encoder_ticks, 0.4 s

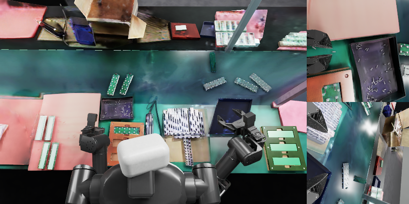R joints 3 -7 -47 -129 31 48 92, 381 -446 237, 77 31 -56, 37 -93 -1, 92. L joints 10 2 2 -127 -66 80 -72, 342 306 46, 42 -7 -90, -19 -98 -1, 13. Camera 38 -44 1337, 35 0 -94, -2 -100 -1
2078,1963,1510,581,2396,2595,3100,92,2167,2070,2076,607,1297,2956,1225,13

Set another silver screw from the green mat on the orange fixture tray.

2078,1963,1510,581,2396,2595,3100,92,2175,2071,2079,610,1333,2955,1257,13
